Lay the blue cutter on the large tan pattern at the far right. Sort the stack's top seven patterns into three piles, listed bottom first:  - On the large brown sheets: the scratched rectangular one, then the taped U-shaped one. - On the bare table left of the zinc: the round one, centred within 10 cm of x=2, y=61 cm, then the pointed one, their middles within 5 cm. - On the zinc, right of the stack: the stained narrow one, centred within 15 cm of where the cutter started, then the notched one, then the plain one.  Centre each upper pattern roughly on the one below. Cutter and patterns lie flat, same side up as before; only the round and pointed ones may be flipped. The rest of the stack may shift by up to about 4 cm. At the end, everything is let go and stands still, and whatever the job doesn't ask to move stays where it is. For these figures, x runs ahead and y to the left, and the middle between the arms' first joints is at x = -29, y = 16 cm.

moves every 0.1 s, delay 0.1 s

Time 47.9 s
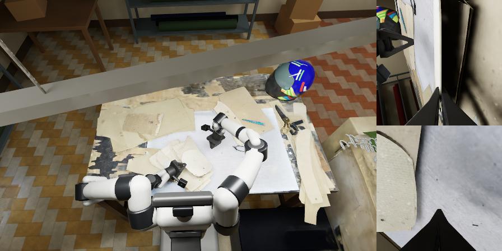C557 R531782397476595478571532563000e566687347 L494778370569545556466589471003e396709313

R500497500 L499489501e496498494
R500497500 L499491501501500499499
R500497500 L500494498
R500497501 L501493499500501499500
R500498501 L501493499500501498500
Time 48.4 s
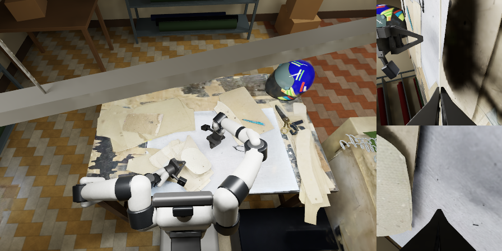C557 R531782397476595478571532563000e566687347 L493773371570542558468591473002e395707311

L501493500
L501494500
L501494500501501499500
L500495501
L500494501
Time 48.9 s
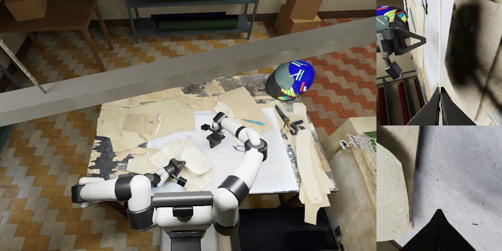C557 R531781397476595478571532563000e566687347 L494771371571541558469591473002e394706310

L500493500501500498500
L500493500
L500494500
L500495500
L500494500
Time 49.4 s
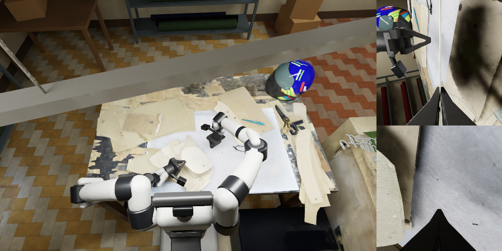C557 R531781397476595478571532563000e566687347 L494768371571539558471592475002e394705310

L499495500500501499500
L499495500
L499496500501500499500
L500495501
L501496500
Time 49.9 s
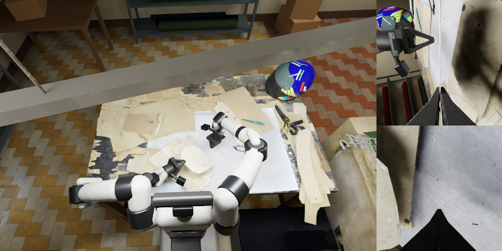C557 R531781397476595478571532563000e566687347 L493766370572538558471593475002e394703309

L499498501
L499499501
L499499501
L499499501
L499499501
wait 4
L486497499498499501500
L471494497497497502500
L462493496496496504500
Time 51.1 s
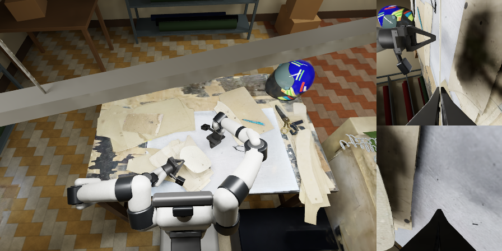C557 R531781397476595478571532563000e566687347 L490765370571538559471592475002e393700307

L462493495496497504500
L463493493496497503500
L462494494496496503500
L463494493496496504500
L463493494496496504500
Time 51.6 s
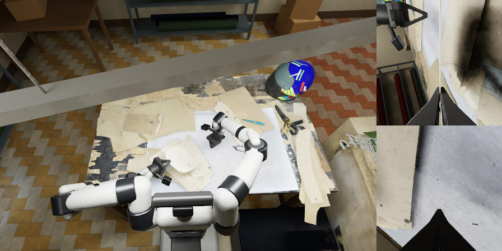C557 R531781397476595478571532563000e566687347 L471761368565546561467589468002e392684295

L464493494496496503500
L463494494496496502500
L462495495496496503500
L459497496496495504500
L458496496497494503500
